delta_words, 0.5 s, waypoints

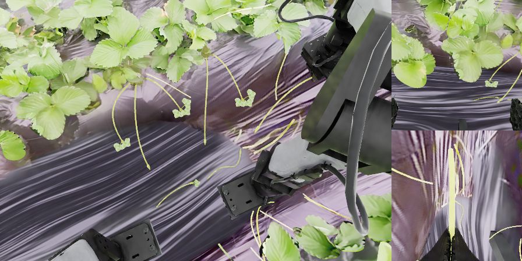R 281 549 319, 11 99 5, 46 -1 -89, 2. L -345 321 158, -19 89 42, 91 -1 42, 94. Camera 1127, -1 95 32, 100 1 0

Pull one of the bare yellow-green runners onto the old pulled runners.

R right 14 down 217 near 14 tipnear 3 cw 3 tipleft 7 close 2
